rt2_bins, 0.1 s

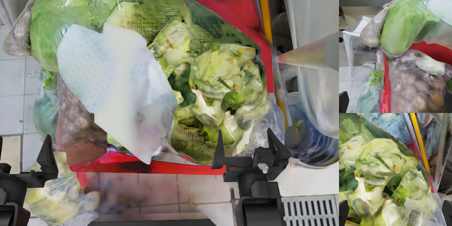R 450 -237 310, 94 -1 -33, 0 -100 4, 99. L 448 225 303, 94 0 -35, 0 -100 1, 99. Camera 376 -71 907, 20 -2 -98, -3 -100 1

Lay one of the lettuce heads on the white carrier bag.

0 135 128 127 137 127 137 22 128 128 128 128 128 128 2
